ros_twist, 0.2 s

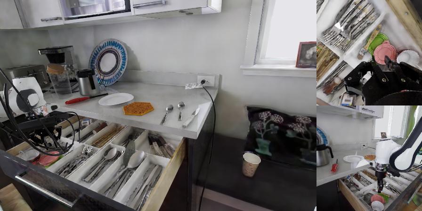R 322 247 -80, 3 -3 -100, -83 55 -4, 37. Camera 99 -603 399, 72 57 -39, 60 -80 -6

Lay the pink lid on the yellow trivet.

twist: {linear: {x: 0.001, y: 0.000, z: 0.006}, angular: {x: 0.00, y: 0.01, z: -0.01}}
gripper: {position: 0.036}
